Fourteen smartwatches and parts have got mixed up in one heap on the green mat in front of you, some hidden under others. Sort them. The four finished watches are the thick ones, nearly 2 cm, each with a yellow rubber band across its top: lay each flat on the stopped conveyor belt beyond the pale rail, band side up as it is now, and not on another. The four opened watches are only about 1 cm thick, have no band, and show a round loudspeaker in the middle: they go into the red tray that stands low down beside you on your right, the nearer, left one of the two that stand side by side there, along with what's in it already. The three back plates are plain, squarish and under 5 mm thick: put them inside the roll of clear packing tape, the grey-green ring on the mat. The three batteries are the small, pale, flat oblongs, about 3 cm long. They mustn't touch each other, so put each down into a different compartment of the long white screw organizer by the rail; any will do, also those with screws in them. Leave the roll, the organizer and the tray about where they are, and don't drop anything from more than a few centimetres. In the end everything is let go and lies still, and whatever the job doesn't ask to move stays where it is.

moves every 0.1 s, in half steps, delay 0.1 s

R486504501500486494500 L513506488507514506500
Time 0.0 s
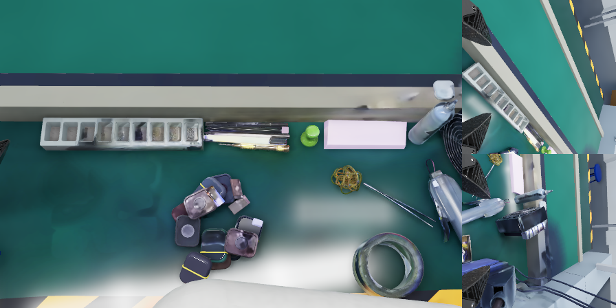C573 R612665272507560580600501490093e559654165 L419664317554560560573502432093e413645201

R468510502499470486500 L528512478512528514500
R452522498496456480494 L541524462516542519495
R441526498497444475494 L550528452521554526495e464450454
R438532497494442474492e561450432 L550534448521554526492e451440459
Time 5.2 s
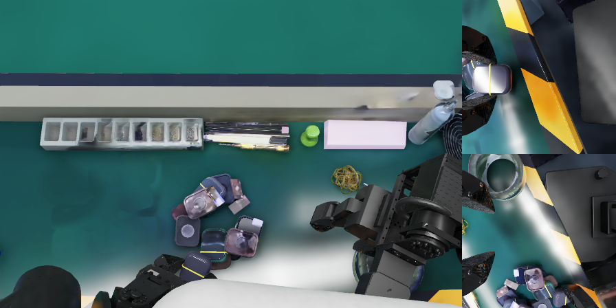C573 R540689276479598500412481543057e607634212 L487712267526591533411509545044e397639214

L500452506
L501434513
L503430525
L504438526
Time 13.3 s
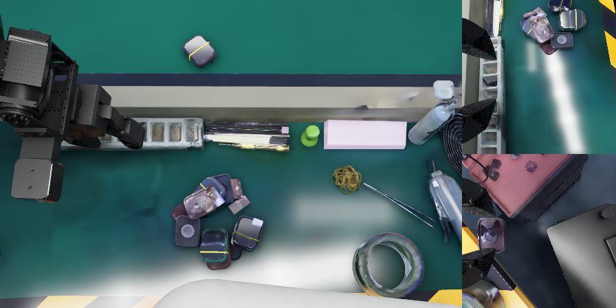C573 R585711235505600505428501569045e626597177 L458687312517599500402517509056e381598270

R565600431501522493490
R567600435501522491490
R564600434501522491490
R563602442503520492490 L525504492498490512496
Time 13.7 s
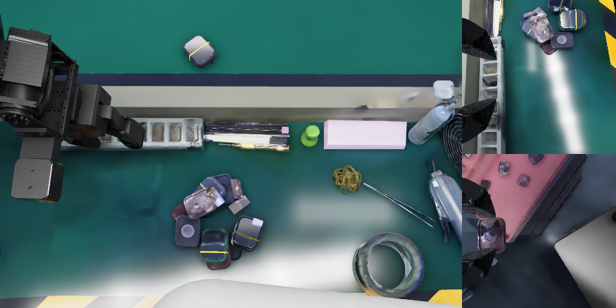C573 R598729224511599506439502579045e625599174 L458687312517599500402517509056e381598270

R565604442501520491490 L548510485494480522500
R568606454501522491490e477566503 L597514463488472529490
R567606463503522492490e471574503 L612516462488464539492
R565610470505524491490 L635516450486464540488
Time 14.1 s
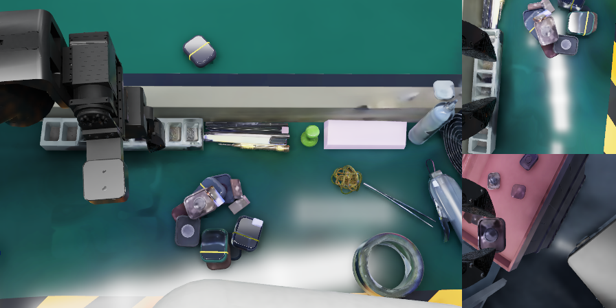C573 R614752215519598507454502589045e621612176 L466690309493600496401493489050e394617275

R561614474503522490490 L630518453486462540491
R542612486501514493490 L606520464488456556488e698404662
R530610490500506496490 L610522463488454567492e747404638
R514586492 L582522478496460564491e730420591
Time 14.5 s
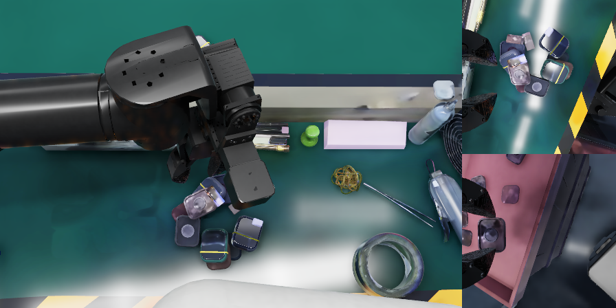C573 R624773211524597507466502594045e614628180 L487693300479596481408474471039e418623292

R509560494 L555518497503472551494e680446540
R502540495 L515524500503488523500
R500528496 L491534493500498506500
R500514496 L488522492
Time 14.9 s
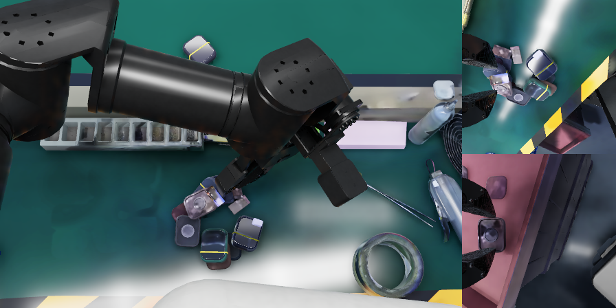C573 R626787211525597507467502594045e604639186 L500697296455585471428447455031e451613303

R499504496 L492508497e503490503
Le504486505
hold
hold
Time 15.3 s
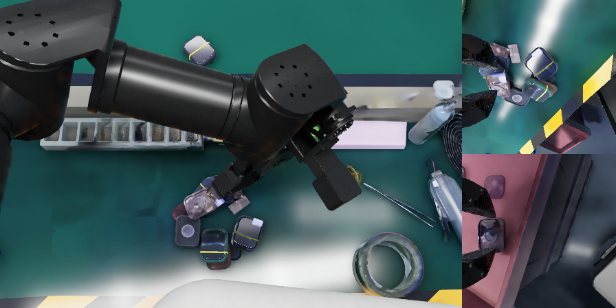C573 R626788210525596507467502594045e603641187 L499700295454584471429446455031e452612303

hold
hold
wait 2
R496508501 L486498508505484496500
R493516503 L474496515509470490500
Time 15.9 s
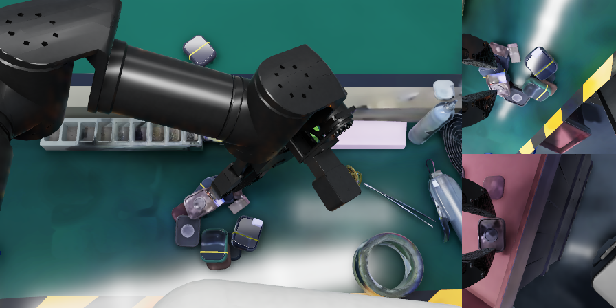C573 R626789210525597506467502594045e602641187 L498700295455584470430446453031e450612303

R492518501 L470508521508468488495
R497516499 L477520518507474491495e458486504
R503508497500500500521 L483524505503486497500e484486504
R502500499500500500521 L484522502
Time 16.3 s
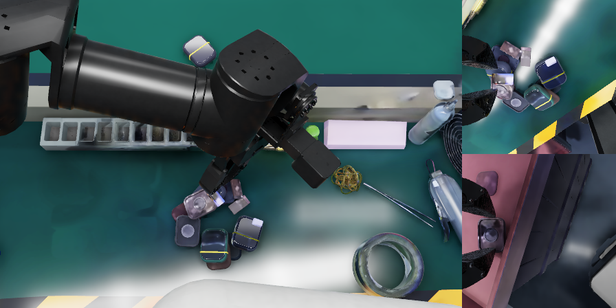C573 R625791210525597507467502594045e599644189 L494702298467589467436454438028e442611304

R502498499500500500516 L490520496
R502498499500500500506 L491516495
R502476499 L494508500500500500491
R502454499 L495504504500500500491e502484506
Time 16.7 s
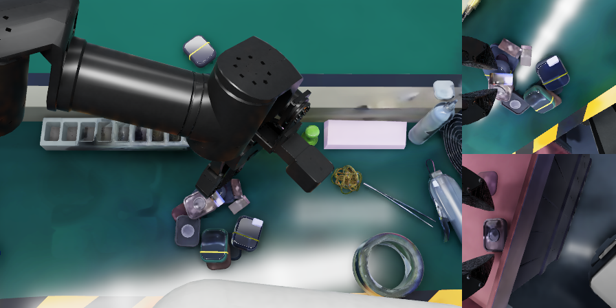C573 R624791210525597507467502594063e601642188 L493706297467589468437454438026e441611304

R496416501 L497502503500498500485e505480507
R486388508 L499498507503500501489
R467378513500492506500 L500500504502500499493
R452378519497482510500 L499500503500500500494
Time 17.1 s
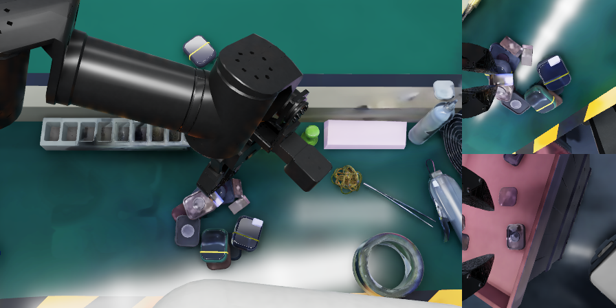C573 R623772210525597506466503594063e613628180 L492706298467589468437454437015e442609304

R439384524497478510500 L498492501500500500494
R432388529497478510500 L498486501500500500494
R426392536496476510500 L498470501500500500504
R432392545497476508500 L498460501e496464510
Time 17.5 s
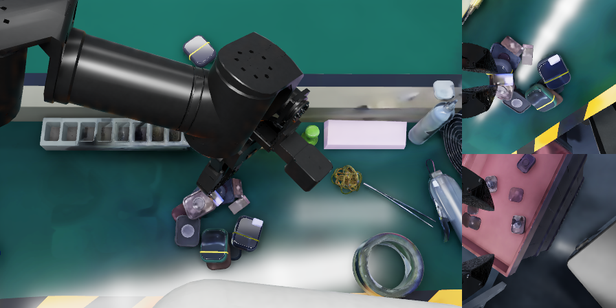C573 R611749213518598505452504587063e622610175 L492704298467589468437454438015e442608305

R432394557499478509500 L501456504e498460512
R432396562497478510500 L500456506
R436398566497476508500 L499474503
R435398569499476509500 L498492501
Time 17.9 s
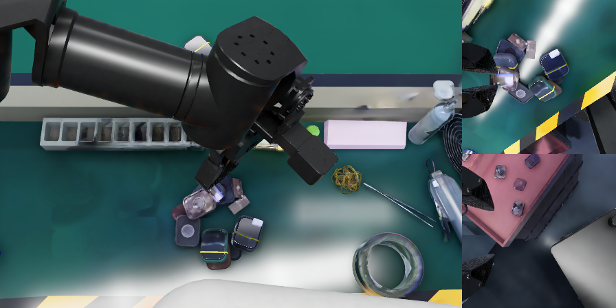C573 R598730221511599503439504579063e624600173 L492696298467589468437454437015e441602306

R435398569499478509496
R435400569499478507500
R431408579499476509500 Le506482504
R427414587499474509500 Le506480504
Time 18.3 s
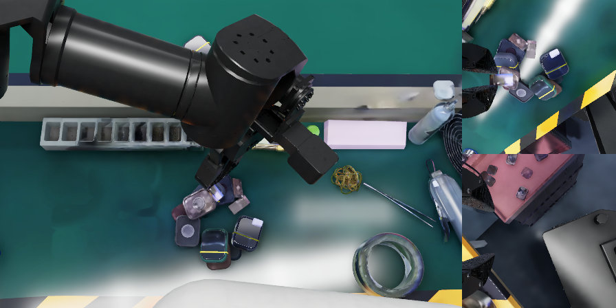C573 R582708234504600500425503566061e625599178 L492695298468589467437454437015e441602306

R427424598503478512500e493558557 L501498504
R424432601505482517500e487564563
R427448602506486519500
R427456609506484519500
